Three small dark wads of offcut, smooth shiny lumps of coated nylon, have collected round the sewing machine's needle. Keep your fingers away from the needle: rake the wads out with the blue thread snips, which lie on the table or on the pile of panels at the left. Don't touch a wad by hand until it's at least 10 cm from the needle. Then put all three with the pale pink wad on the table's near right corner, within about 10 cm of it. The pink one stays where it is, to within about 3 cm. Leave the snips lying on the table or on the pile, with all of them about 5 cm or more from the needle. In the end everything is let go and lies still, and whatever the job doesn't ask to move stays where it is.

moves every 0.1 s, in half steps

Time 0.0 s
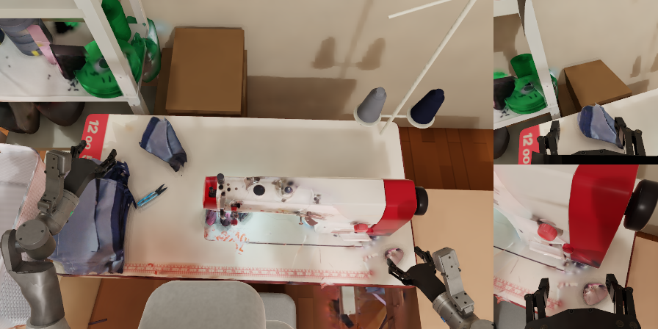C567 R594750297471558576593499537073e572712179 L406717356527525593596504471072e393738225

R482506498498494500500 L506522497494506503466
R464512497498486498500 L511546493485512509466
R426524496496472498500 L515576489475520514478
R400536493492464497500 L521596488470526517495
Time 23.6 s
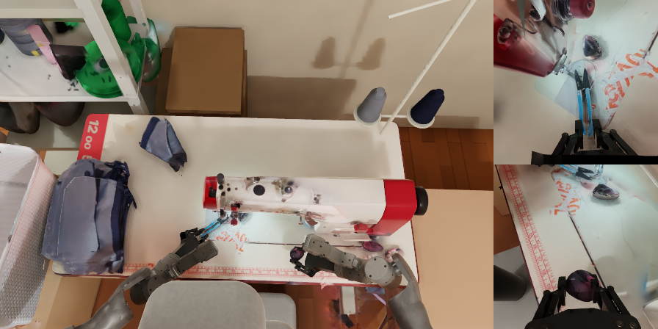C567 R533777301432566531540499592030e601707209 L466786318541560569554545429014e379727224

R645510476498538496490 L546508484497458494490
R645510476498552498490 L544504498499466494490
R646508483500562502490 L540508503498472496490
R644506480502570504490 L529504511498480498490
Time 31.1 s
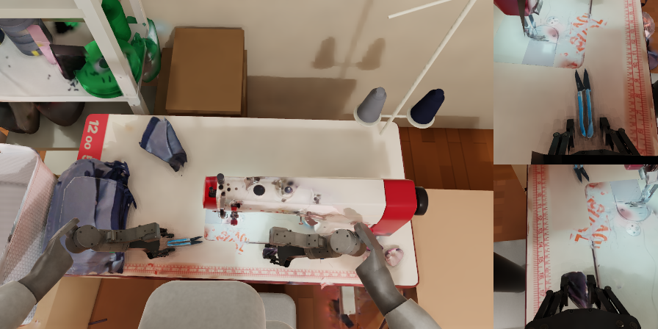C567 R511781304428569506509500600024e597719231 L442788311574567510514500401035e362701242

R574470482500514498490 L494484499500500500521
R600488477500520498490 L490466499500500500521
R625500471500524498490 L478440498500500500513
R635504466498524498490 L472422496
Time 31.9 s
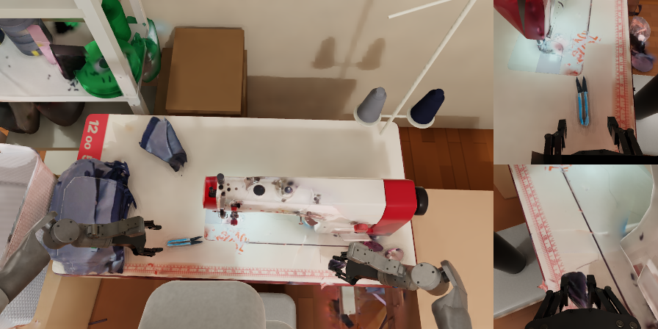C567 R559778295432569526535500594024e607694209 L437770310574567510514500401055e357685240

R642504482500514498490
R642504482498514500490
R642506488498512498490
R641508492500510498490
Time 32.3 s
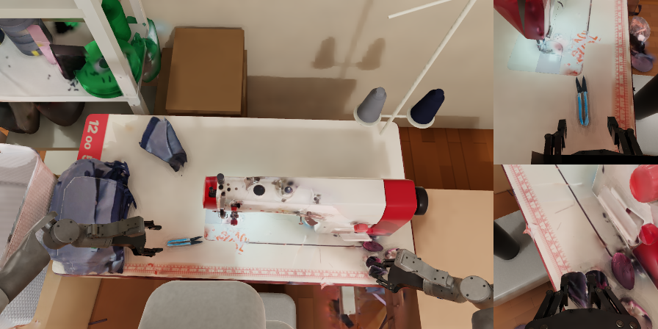C567 R587779292434569531543501590024e607693207 L437770310574567510514500401055e357685240

R627508499502508498490e524480548
R612512502500506498490e525476560
R576528499
R544538504
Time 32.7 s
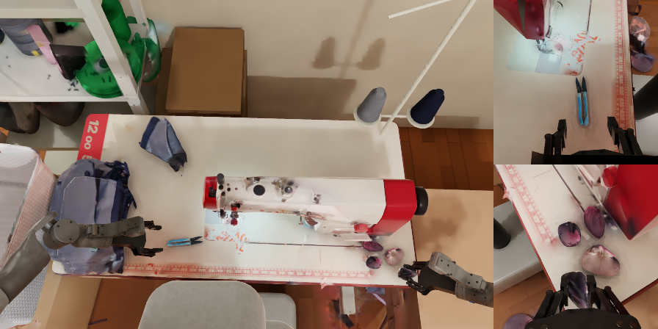C567 R606783291436570533546500589024e610692216 L437770310574567510514500401055e357685240

R515538507
R505536510e500518526
R499520508e503504516
R504504504
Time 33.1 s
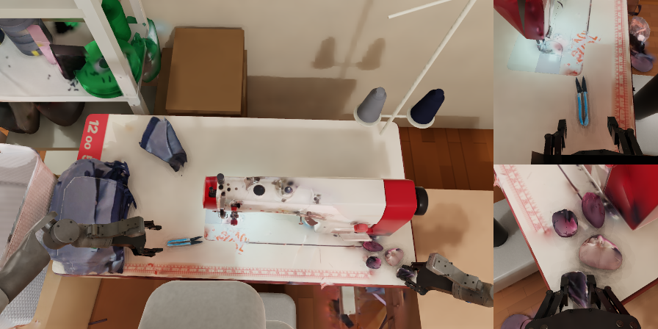C567 R607789292436569533546500589024e610696221 L437770310574567510514500401055e357685240

R504496504
hold
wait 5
R500500500500502500518
R500500500500502500518
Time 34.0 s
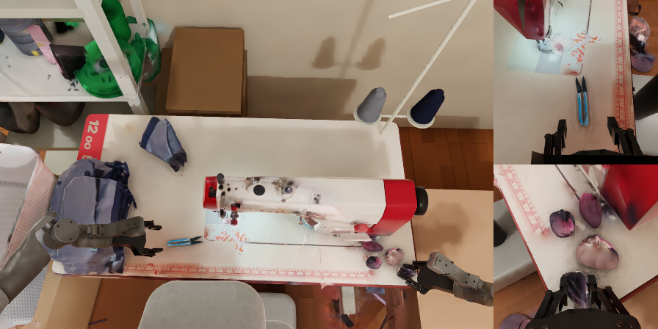C567 R608788292436569533546500589031e610695221 L437770310574567510514500401055e357685240

R498502498500500500515
hold
hold
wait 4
R502486498
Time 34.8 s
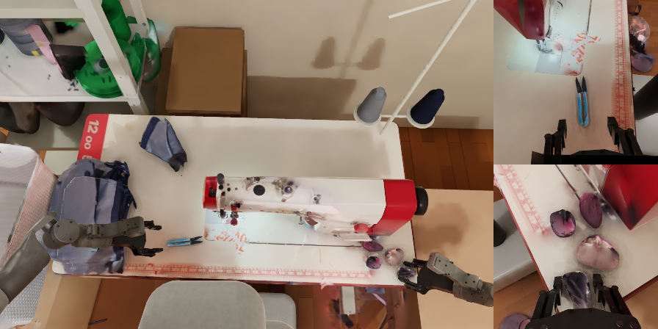C567 R607788292436569534546500589040e610694221 L437770310574567510514500401055e357685240

R502472498
R508446497
R511428491
R509422487496498498515e506436478
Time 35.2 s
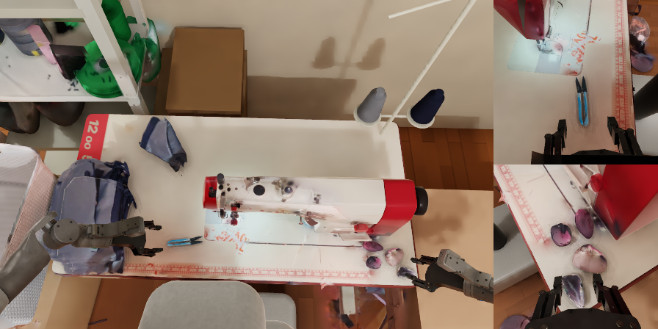C567 R609776292436569535547499588043e612685219 L437770310574567510514500401055e357685240

R507424485496498500515e495468459
R505440488498500500510
R505460494
R500480500
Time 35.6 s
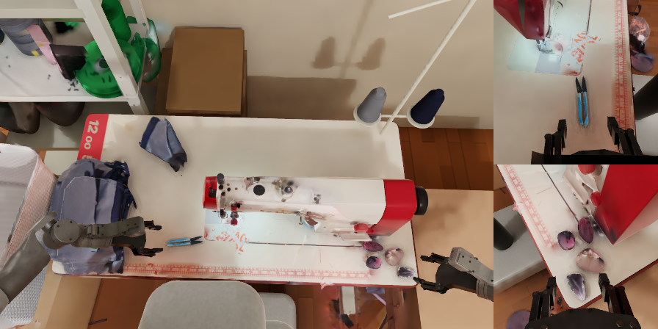C567 R610765291437570534547500589055e611682212 L437770310574567510514500401055e357685240

R500494500
hold
hold
hold
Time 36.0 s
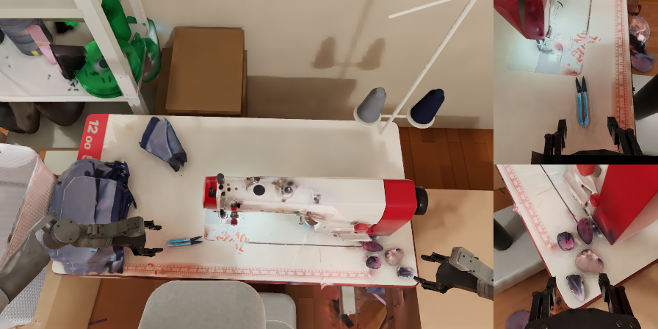C567 R610765291437569534547499588055e611682212 L437770310574567510514500401055e357685240

hold
hold
hold
hold
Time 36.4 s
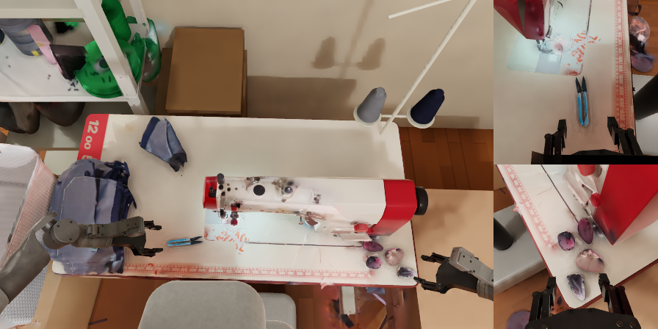C567 R610765291436569534547500589055e611682212 L437770310574567510514500401055e357685240

hold
hold
hold
hold
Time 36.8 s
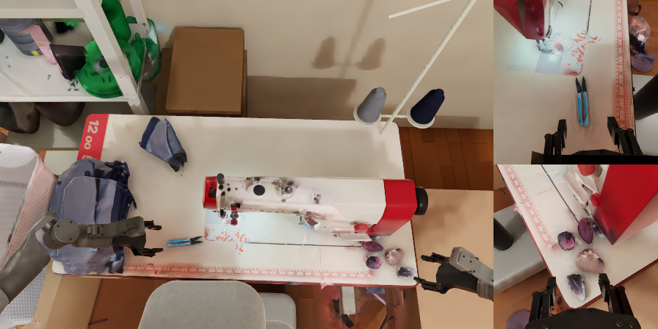C567 R610765291436569534547500589055e611682212 L437770310574567510514500401055e357685240

done
